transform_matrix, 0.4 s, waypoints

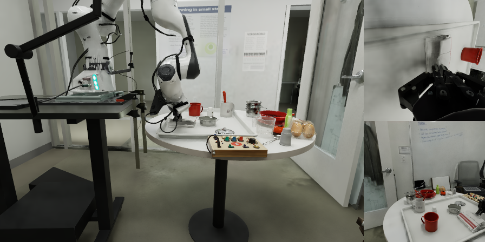R 422 -60 54, 16 69 -71, 17 69 70, 9. Camera 414 -1073 293, 2 97 -24, 100 -2 0
matrix: -0.973 0.166 0.158 0.422 0.229 0.690 0.687 -0.060 0.005 0.705 -0.710 0.054; gripper: 0.009

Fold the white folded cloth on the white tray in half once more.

matrix: -0.974 0.165 0.157 0.421 0.227 0.691 0.686 -0.060 0.005 0.704 -0.710 0.054; gripper: 0.026
